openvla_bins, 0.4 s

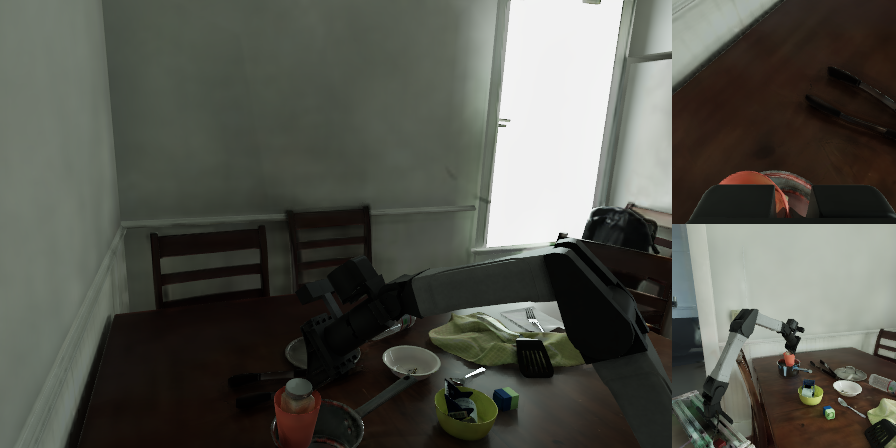R -41 280 755, -71 57 41, 49 -2 87, 2. Camera 572, 3 -98 -22

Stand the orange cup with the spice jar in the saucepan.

127 136 131 128 127 128 0
